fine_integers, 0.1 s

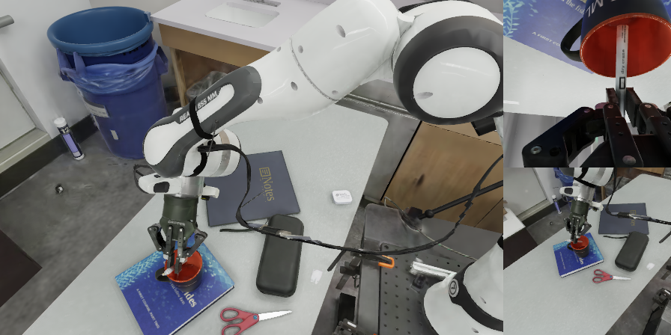R 624 96 160, -6 64 -77, -100 -10 0, 10. Camera 370 341 809, 20 -65 -73, -96 -29 0
62429,9597,16009,-19175,17355,6947,981

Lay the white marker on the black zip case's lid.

62266,9626,19665,-19157,17372,7026,32
